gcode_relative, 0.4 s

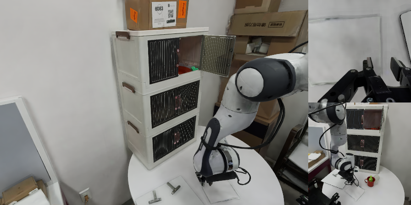R 499 22 59, -1 0 -100, 20 98 0, 36. Camera 57 438 832, 85 -27 -44, -32 -95 -4

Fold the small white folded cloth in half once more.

G91 G1 X0.0 Y-0.3 Z0.5 A0.0 B0.0 C0.0 S35.8
